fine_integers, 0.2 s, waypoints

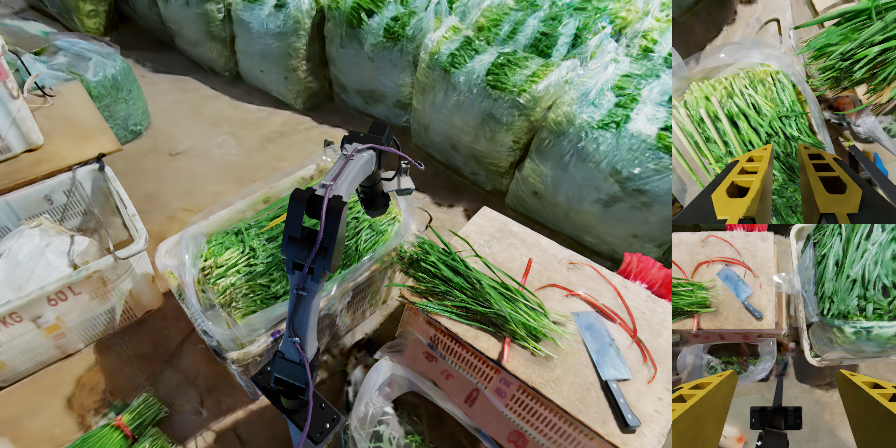R 277 -340 326, 47 -1 -88, 0 -100 0, 93. L 422 440 185, 32 5 -95, -48 -85 -21, 20. Camera -205 -4 929, 51 46 -73, 67 -74 0
27723,-34044,32550,30420,-51,7653,9300,42248,44013,18483,-28655,8001,-4467,1977

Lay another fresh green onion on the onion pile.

27722,-34042,32558,30419,-49,7656,9300,40779,49636,20915,-28962,5276,-5416,2108
